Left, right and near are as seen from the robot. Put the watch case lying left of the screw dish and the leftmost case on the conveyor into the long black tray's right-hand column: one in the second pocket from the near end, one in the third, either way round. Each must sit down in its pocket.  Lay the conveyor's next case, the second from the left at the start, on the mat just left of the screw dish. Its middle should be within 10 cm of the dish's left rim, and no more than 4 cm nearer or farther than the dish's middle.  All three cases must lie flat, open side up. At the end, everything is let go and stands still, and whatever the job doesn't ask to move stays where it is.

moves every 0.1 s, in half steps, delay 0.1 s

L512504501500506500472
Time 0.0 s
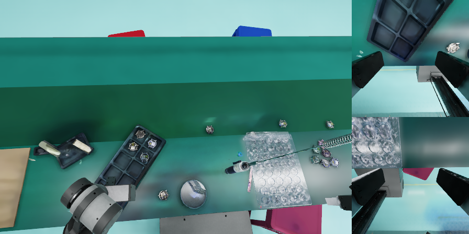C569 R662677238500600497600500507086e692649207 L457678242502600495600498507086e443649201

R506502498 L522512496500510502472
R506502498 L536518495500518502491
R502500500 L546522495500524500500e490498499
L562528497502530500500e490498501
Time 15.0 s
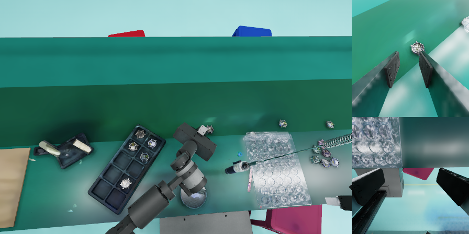C569 R662677238500600497600500507086e692649207 L541693308538575554582500442051e470642214

L543504519502492498506
L548506524502490498500
L539504517500492500500
L527500512500496500500
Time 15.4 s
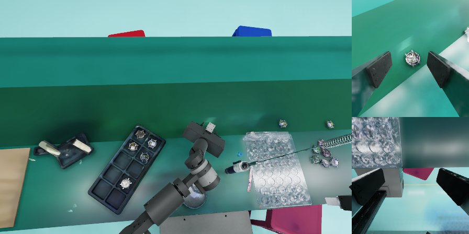C569 R662677238500600497600500507086e692649207 L550694312535574557585499448058e478639216

L512500507
hold
hold
hold
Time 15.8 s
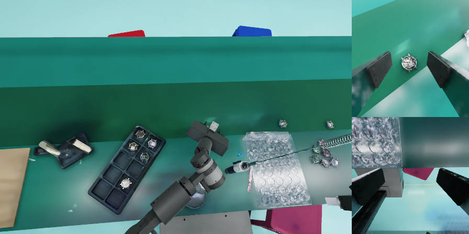C569 R662677238500600497600500507086e692649207 L551694313535574557586500448058e482637216

L504508504
L505518508
L505528510
L505532510
L504528506
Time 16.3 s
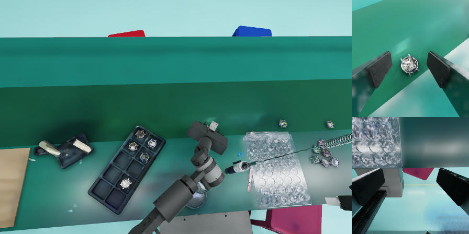C569 R662677238500600497600500507086e692649207 L552700315535574557586499449058e485636217

L502522502
L502518500
L500514500
L500508500
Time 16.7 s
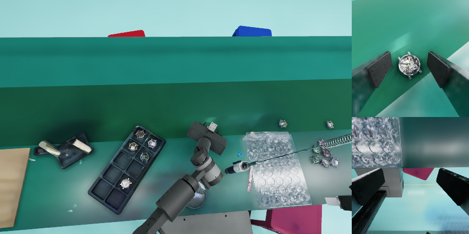C569 R662677238500600497600500507086e692649207 L552704316535574557586499449058e487635217

L500504500
L500502498500500500472
L500500500500500500472
L500500500500500500492
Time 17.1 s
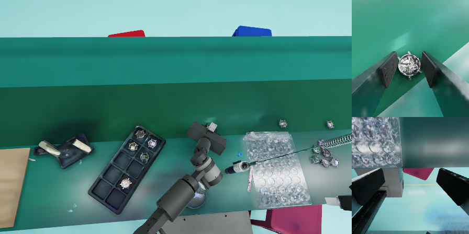C569 R662677238500600497600500507086e692649207 L552704316535574558586500449036e487635216

L500500500500500500494
L500502500500500500494
L500500500500500500494
L500500500500500500504
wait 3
L500490500
L500480500
L496466498
